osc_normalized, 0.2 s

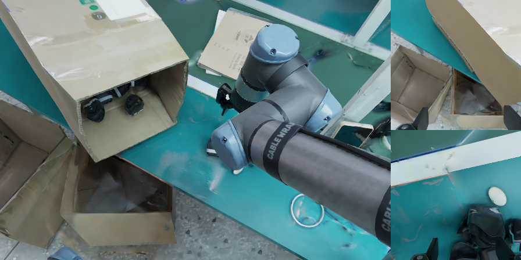R 479 -163 82, 8 7 -99, -69 -71 -11, 69. L 368 361 419, 48 2 -88, 0 -100 -2, 88. Camera 97 -16 756, 47 -5 -88, -6 -100 3

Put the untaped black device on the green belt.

[-0.019, -0.041, 0.007, -0.025, 0.028, -0.060, -0.57, 0.000, 0.000, 0.000, 0.000, 0.000, 0.000, -1.00]
